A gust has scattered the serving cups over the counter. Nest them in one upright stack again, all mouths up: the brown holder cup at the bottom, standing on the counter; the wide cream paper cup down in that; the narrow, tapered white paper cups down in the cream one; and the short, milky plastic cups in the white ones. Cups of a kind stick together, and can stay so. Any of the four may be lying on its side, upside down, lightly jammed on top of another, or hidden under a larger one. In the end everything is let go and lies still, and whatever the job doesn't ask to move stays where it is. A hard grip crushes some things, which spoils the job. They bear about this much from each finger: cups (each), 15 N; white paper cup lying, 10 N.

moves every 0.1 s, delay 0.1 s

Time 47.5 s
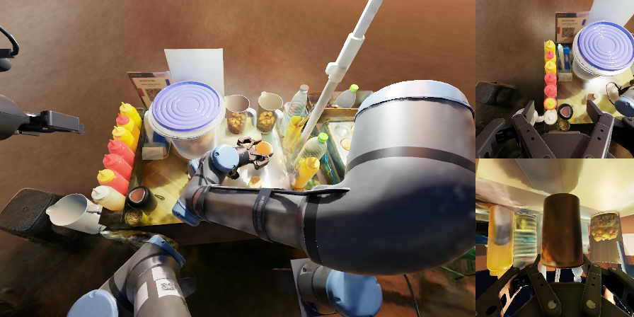C559 R537661359581528551447499585069 L406592320497588548600499508088

hold
hold
hold
hold
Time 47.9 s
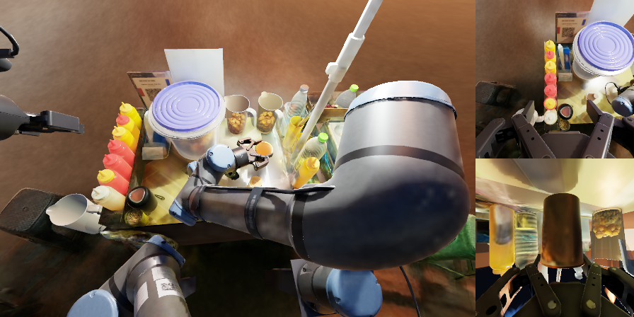C559 R537661359582526551448499585069 L406592320497588548600499508088

R500503500
R500505500
R500507500
R501506500499500500500
R501506500
R501505500
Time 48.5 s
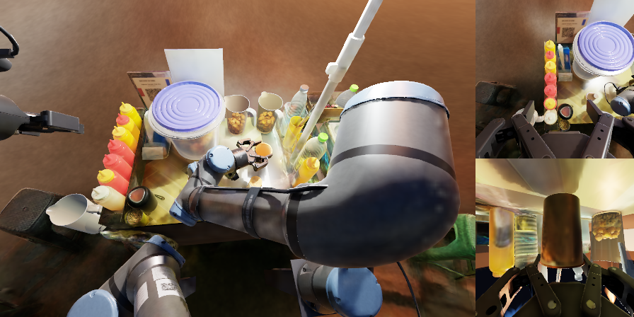C559 R536663359582526551448499585069 L406592320497588548600499508088

R501505500
R502504500
R502504500
R501504500499500500500
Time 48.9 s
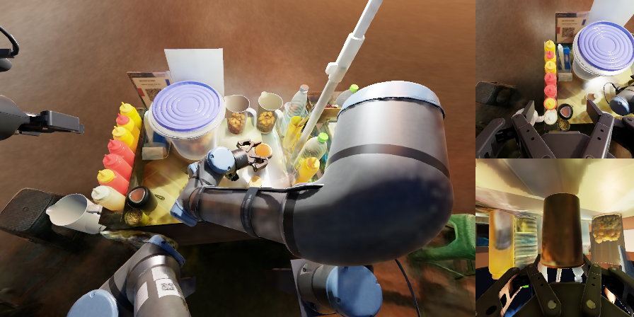C559 R537665359582526550448499585069 L406592320497588548600499508088

R501503500
R501503500
R501503500
R501503500
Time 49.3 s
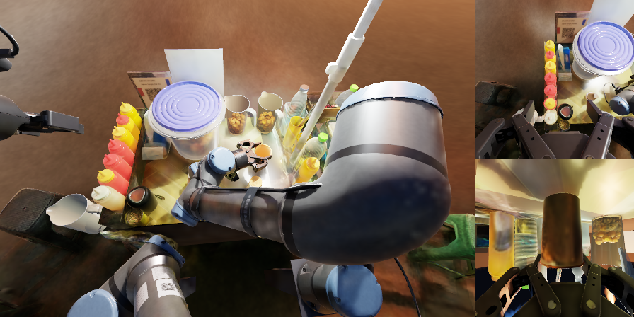C559 R537666359582527550448500585069 L406592320497588548600499508088

R501503500
R501503500
R501503500
R501503500
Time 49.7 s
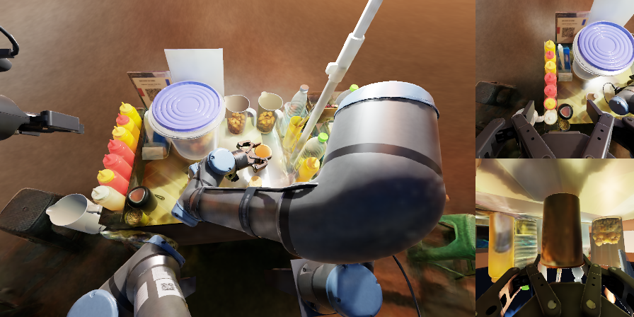C559 R536667359582527550448500585069 L406592320497588548600499508088

R502503500499500500500
R501504500
R501502500
R501501500
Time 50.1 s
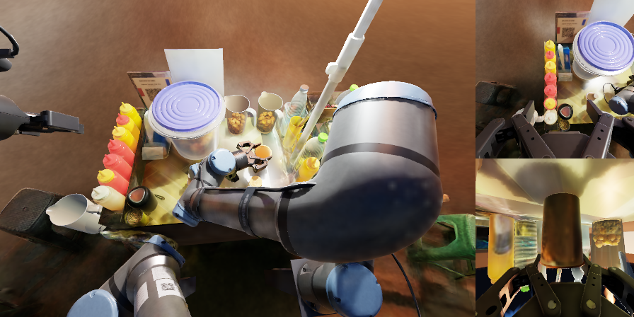C559 R537668359582527550448501585069 L406592320497588548600499508088

hold
hold
R499495499500500500519
R498489498500500500519
R496484497500500500518
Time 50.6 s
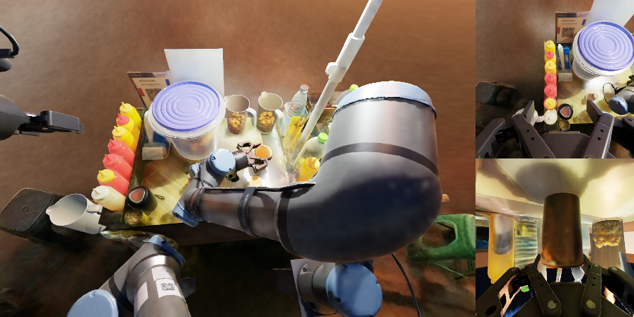C559 R537667359582527550448501585076 L406592320497588548600499508088

R496484497500500500505
R495484497
R496485498
R496490499
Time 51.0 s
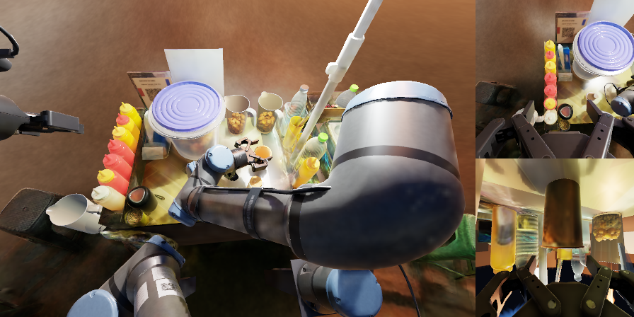C559 R536662358582527550448502585088 L406592320497588548600499508088

R498495499
hold
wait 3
R501497500501501502500
R506490498504504507500
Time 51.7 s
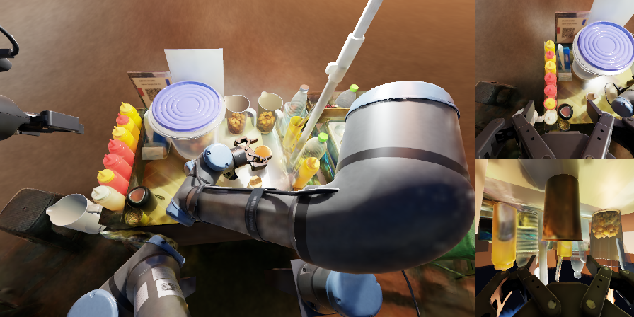C559 R535660358582527550448501585088 L406592320497588548600499508088

R512479495507508514500
R519469491511512521500
R524462487514514527500
R528458484517517532500
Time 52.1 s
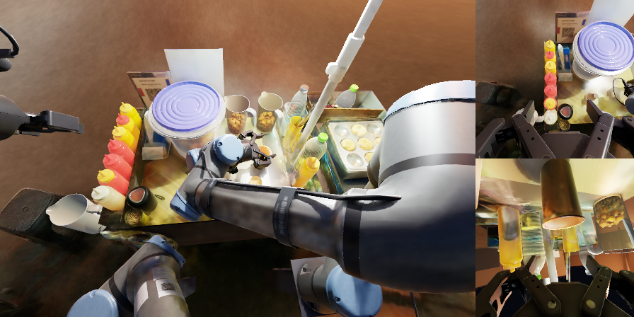C559 R539652355581539544459483590088 L406592320497588548600499508088

R531456480518519536500
R532455478518521538500
R532456475518521539500
R530458474517521539500
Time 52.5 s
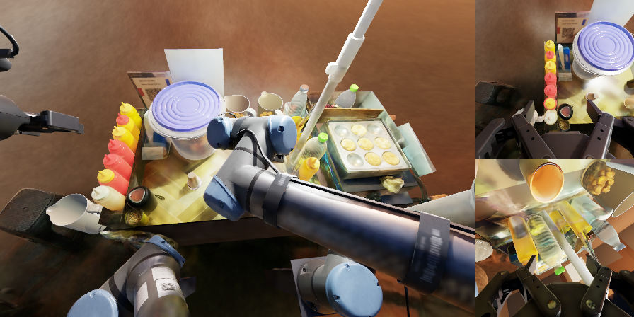C559 R550635348567564538496452588088 L406592320497588548600499508088

R528462473516520537500
R525465475514518535500
R522470477512515531500
R518475480510512526500
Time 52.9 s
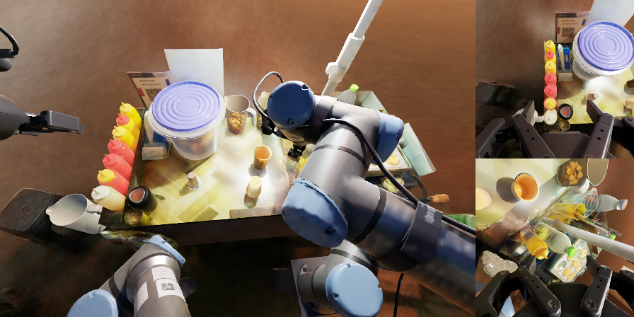C559 R560621339541583539542445573088 L406592320497588548600499508088

R513482484507509520500
R508489490504506512500
R504496495502503505500
hold
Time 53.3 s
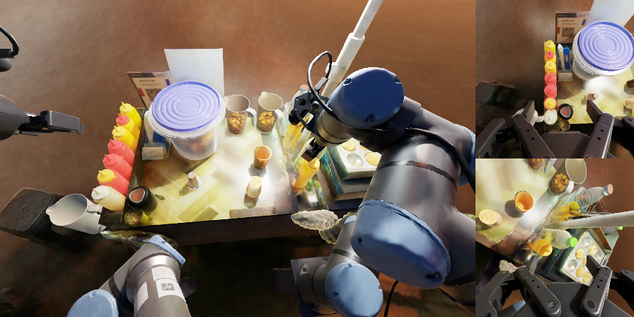C559 R565614334525587542561452563088 L406592320497588548600499508088

hold
hold
hold
R503499501500502502500
R508494502500509509500
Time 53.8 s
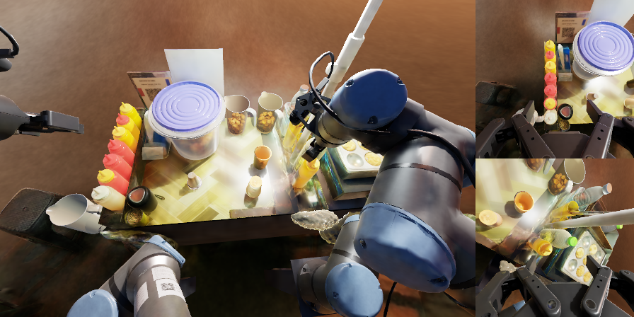C559 R565614333525587543562452562088 L406592320497588548600499508088

R516487503501518517500
R523478505502526524500
R527470507504530528500
R529464509506531529500
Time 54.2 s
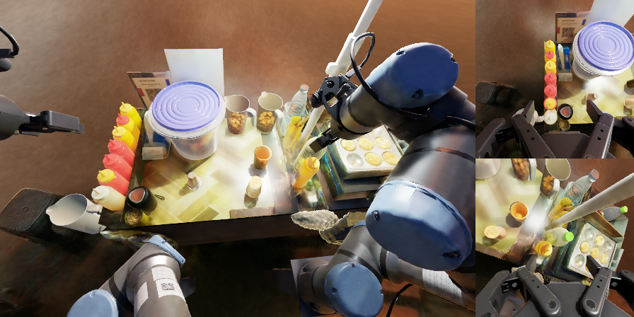C559 R571609334515591539584467544088 L406592320497588548600499508088

R528463509507528527500
R525467508507522521500
R517477505505514514500
R507489502503506506500
